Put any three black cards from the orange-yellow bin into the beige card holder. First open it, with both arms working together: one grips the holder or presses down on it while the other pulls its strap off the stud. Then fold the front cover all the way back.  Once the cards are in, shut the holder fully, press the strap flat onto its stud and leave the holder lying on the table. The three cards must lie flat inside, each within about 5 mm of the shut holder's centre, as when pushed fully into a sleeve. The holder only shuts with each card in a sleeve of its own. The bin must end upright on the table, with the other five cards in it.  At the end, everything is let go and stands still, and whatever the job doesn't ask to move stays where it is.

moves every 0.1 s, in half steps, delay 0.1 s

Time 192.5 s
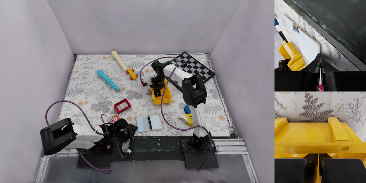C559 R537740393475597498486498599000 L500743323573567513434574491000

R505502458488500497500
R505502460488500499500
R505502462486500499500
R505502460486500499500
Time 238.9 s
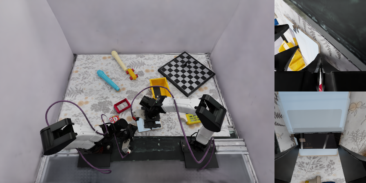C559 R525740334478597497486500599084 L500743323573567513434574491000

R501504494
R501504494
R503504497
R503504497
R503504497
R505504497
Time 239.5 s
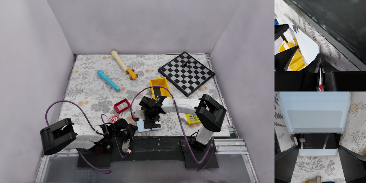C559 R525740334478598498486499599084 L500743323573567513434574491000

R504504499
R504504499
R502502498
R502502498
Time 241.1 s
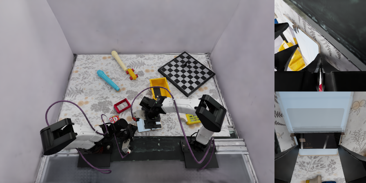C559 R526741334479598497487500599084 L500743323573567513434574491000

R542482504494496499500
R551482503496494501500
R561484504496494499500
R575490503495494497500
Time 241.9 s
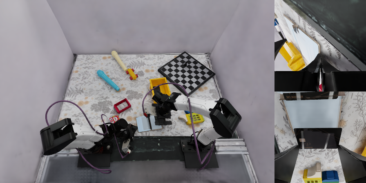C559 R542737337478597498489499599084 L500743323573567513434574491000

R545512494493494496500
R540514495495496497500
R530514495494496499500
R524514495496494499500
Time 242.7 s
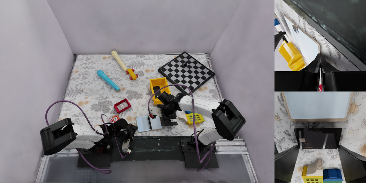C559 R550740337480598496487502599084 L500743323573567513434574491000

R502514500
R502508500
R502506500
R502506498
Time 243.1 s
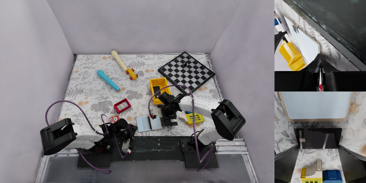C559 R550741337479598496487501599084 L500743323573567513434574491000

R503506497
R503506497
R503506497
R503506497
R503506497
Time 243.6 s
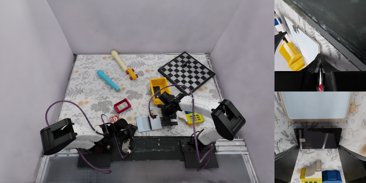C559 R550741337478598496486501599084 L500743323573567513434574491000

R503504497
R502502498
hold
hold
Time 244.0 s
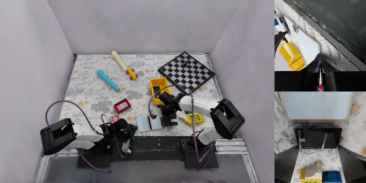C559 R550742337479598495486502599084 L500743323573567513434574491000

R502504498
R502508498
R502512498
R500514500
R497508503
R495506505
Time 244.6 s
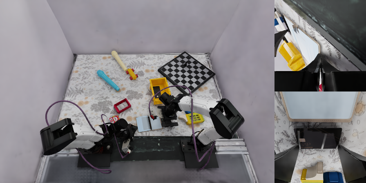C559 R551743336480598494486504599084 L500743323573567513434574491000

R495506505502500502514
R495506505502500502508
R495506505502500502507
R497506503
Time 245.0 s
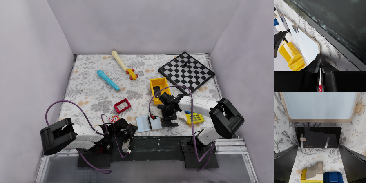C559 R551743336480598494486503599091 L500743323573567513434574491000

R497506503
R497506503
R497506503
R497506503
R497506503
R498506502
R498506502
R498506502
R500506502
R500506502
R500506502
R500506500
R500506500
R500506500
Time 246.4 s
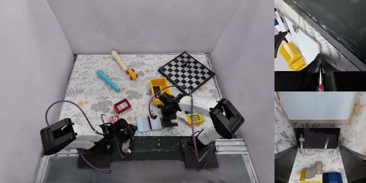C559 R551743337479598494486503599091 L500743323573567513434574491000

R500506500
R500494500
R500482500
R490468498500500502500
R478454497499500504500
R458448495501500506500
R439444496502500509500
R419456488500502508500
R411468484
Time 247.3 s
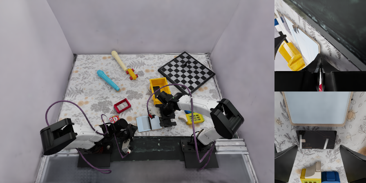C559 R546739337477597494484502599092 L500743323573567513434574491000

R433478487498506502500
R437482490500508502500
R439480496503508503500
R433478499505508503500
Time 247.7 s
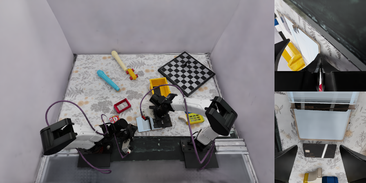C559 R537739334478597491483505598092 L500743323573567513434574491000

R444478504505506503500
R453480508505508503500
R459480509507508504500
R459480509507506504500
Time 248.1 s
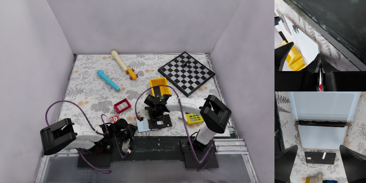C559 R531740332478597490484506599092 L500743323573567513434574491000

R463480508507504504500
R465478510507504504500
R467480511509504504500
R463480508509504504500
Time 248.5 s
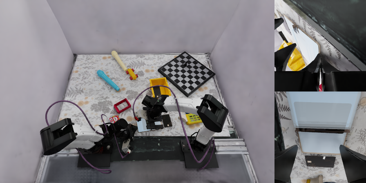C559 R528740332477597490484506599092 L500743323573567513434574491000

R463480508509504504500
R467478511507504504500
R473478512507504504500
R478476514507504504500
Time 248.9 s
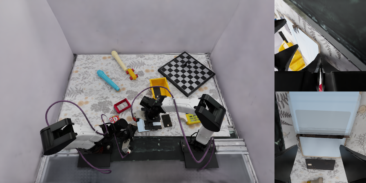C559 R525741331477597490484506599092 L500743323573567513434574491000

R481476510507504504500
R481476510507504504500
R481476510507504504500
R486478509508504502500
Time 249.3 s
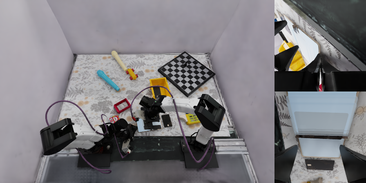C559 R524740332477597491485505599092 L500743323573567513434574491000

R493486505
R502492500
R504494499
R504496499
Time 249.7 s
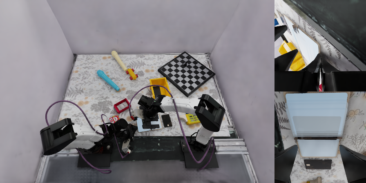C559 R522739333476597494486502599092 L500743323573567513434574491000

R502496498
R500494500
R500494500
R498494500
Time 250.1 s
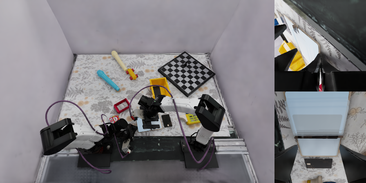C559 R523739333477597494487503599092 L500743323573567513434574491000

R498496502
hold
hold
hold
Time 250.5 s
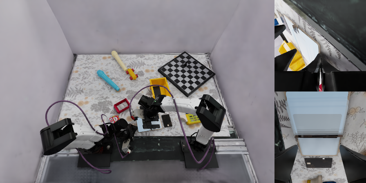C559 R523738333477597495487502599092 L500743323573567513434574491000

R492504500499498504500
R486506497499500506500
R486508497499500506500
R482510496498500508500
R479514493498500508500
R483514494496500507500
R485516493497500505500
